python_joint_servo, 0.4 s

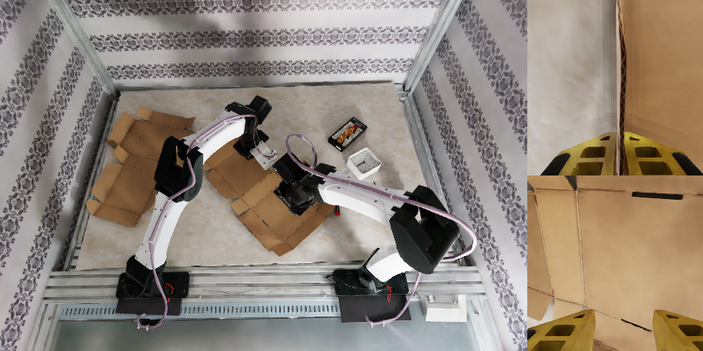R joints 44 86 53 -36 -1 90, 226 -76 79, 24 26 -94, -67 -66 -35, 35. L joints -31 139 119 -60 1 104, 425 19 34, 14 -10 -98, -66 73 -17, 1. Camera -169 -28 936, 49 2 -87, -1 -100 -2
right.servo_j([0.764, 1.493, 0.917, -0.636, -0.015, 1.566])
right.gripper.move(0.035)
left.servo_j([-0.537, 2.423, 2.084, -1.050, 0.018, 1.819])
left.gripper.move(0.001)

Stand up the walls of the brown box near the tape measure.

right.servo_j([0.774, 1.516, 0.938, -0.623, -0.001, 1.576])
right.gripper.move(0.036)
left.servo_j([-0.536, 2.425, 2.086, -1.076, 0.023, 1.810])
left.gripper.move(0.000)
